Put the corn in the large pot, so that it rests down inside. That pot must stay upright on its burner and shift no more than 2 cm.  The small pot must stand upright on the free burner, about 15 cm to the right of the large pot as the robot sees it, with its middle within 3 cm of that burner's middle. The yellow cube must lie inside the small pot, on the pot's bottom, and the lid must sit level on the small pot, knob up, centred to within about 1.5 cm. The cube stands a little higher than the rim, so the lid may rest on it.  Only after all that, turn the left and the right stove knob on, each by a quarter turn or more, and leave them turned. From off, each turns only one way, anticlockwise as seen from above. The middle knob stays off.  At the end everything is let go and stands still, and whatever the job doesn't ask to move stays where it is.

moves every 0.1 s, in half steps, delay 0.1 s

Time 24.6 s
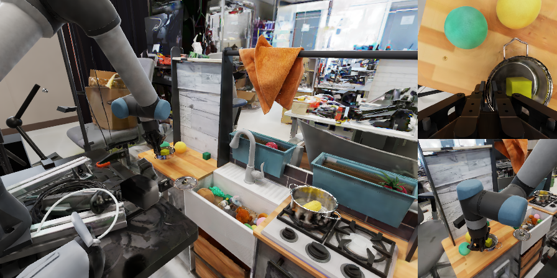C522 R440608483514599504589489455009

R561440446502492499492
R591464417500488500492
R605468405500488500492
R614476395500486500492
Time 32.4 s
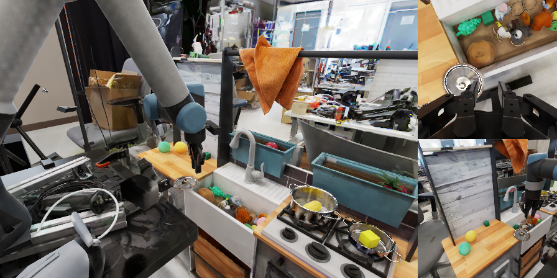C522 R485603427501600501534500406030

R430524544499528503500
R460532523501516502500
R475540517500506500500
R491532504
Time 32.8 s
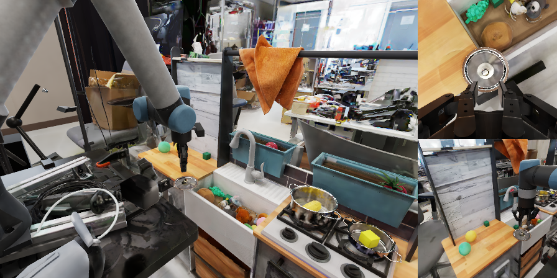C522 R476608433500600500522500402030

R495514503
hold
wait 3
R509520505
R520542508
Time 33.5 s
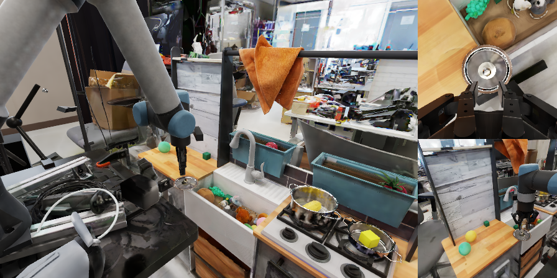C522 R476610434500600500522500403030

R518552509
R511546504
R504536500
R504532500
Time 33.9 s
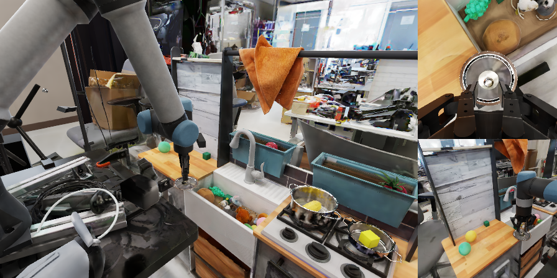C522 R478619435500600500522500403030

R503518501
R503508501
hold
hold
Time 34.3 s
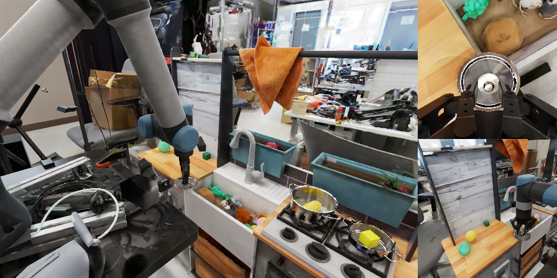C522 R478621435500600500522500403030

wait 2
R500500500500500500470
R500500500500500500470
R500498500500500500471
R500496500500500500485
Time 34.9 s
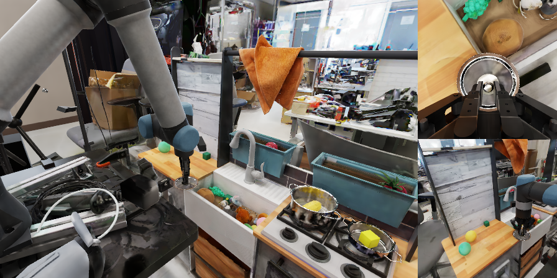C522 R478621435500600500522500403015

R499492498500500500485
R500486500500500500485
R500460500
R500436500
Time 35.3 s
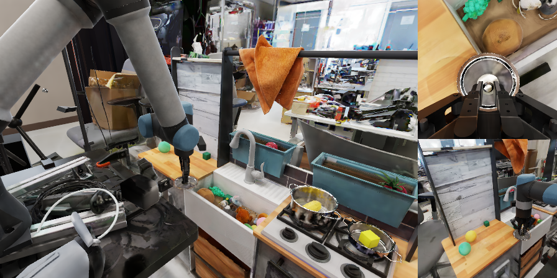C522 R478619435500600500522500403015

R506414495
R512410492
R546426467500496500490
R574446447500494500490
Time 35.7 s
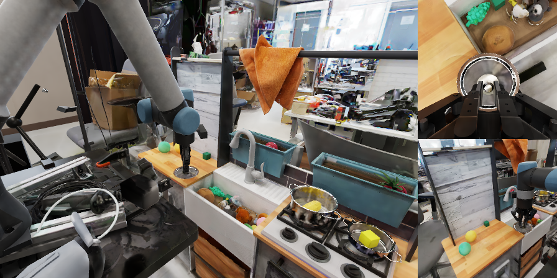C522 R481604433500600500523500403015

R606462420500492500490
R617462415502492499490
R625464409502490499490
R626466411502488499490
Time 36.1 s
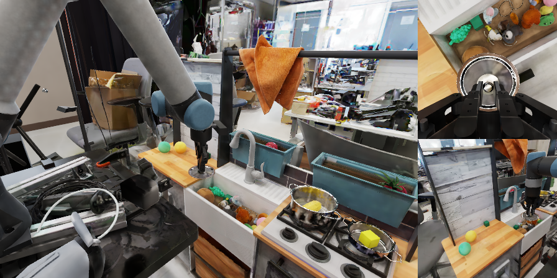C522 R501599418499600500528500404015

R626468411500488500490
R626468411499488498490
R626470411499490498490
R625472409500490500490
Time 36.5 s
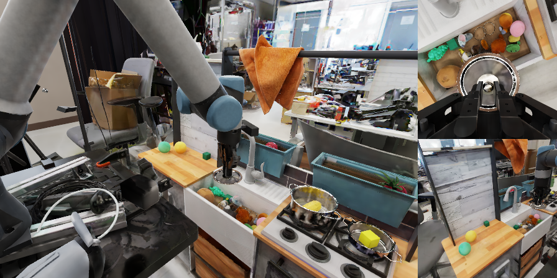C522 R523594402500600500535500406015

R625476409500490500490
R624480407500488500490
R625484409500490500490
R626486406500490500490
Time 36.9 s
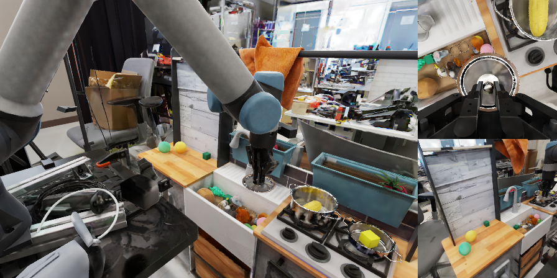C522 R546590386500600500541500409015

R625488409500490500490
R624490407500488500490
R625492409500488500490
R624492407500488500490
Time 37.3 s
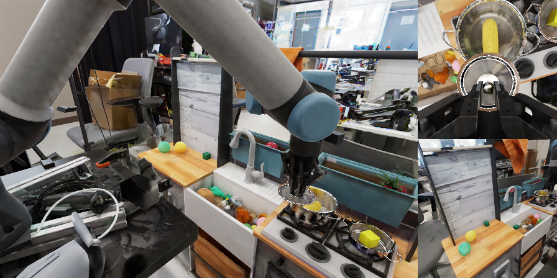C522 R569588369500600500547500412015

R618494413500490500490
R611494418501492502490
R591498432501494502490
R575500444500494500490
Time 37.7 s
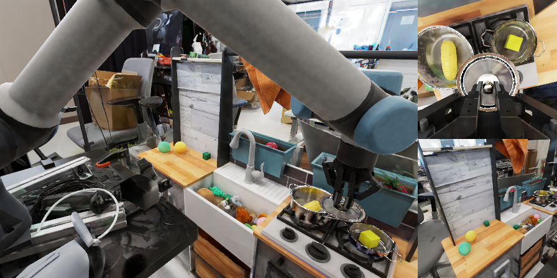C522 R589586354500600500552500415015

R553502459
R544502468500496500490
R523502482
R510502493
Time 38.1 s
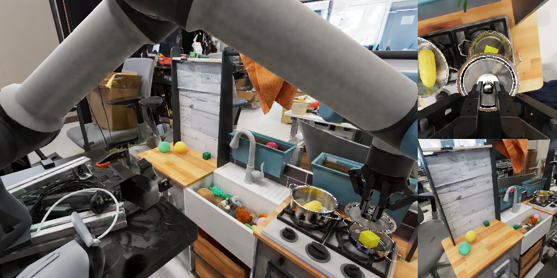C522 R598586348500600500554500416015

hold
hold
R513516509
R529532519
R540550528
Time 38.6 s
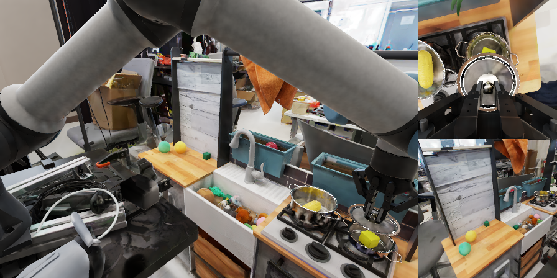C522 R600589349500600500554500416015

R538556528
R526556521
R517550516
R507540510
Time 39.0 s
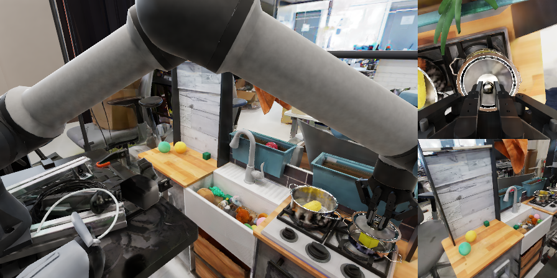C522 R605598352500600500554500416015

R504534509
R502524504
R500522504
R500512504500500500515
